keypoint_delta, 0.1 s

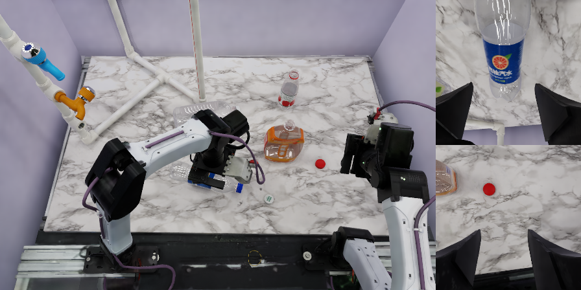R 367 769 382, 9 72 69, 99 0 -14, 60. L -46 859 404, 0 100 1, -29 1 -96, 80. Camera 957, 0 87 49, 100 0 0

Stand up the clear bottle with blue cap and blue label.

R500500501497500499506499499 L500501501501501497503499505
